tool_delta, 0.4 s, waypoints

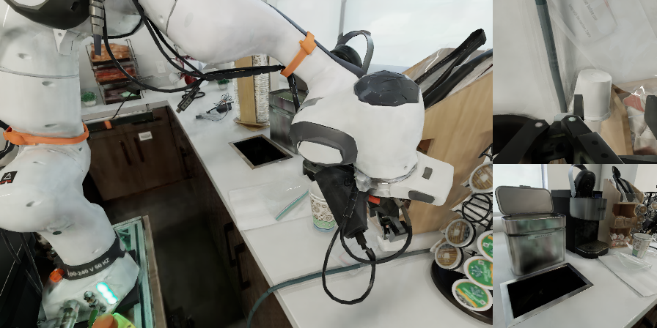R 256 394 382, 29 92 26, -11 -24 97, 52. Camera 487, -4 50 87, 100 9 0

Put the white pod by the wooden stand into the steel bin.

R492489518501496500501
